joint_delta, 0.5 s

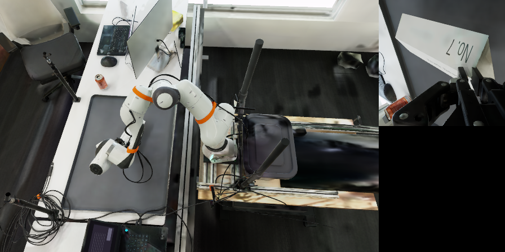R joints -24 48 52 -105 -73 88 73, -562 -28 108, 7 71 -70, -21 -68 -70, 13. Camera -101 -597 1481, -4 46 -89, 100 7 0

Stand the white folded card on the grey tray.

R586564467549449496526487
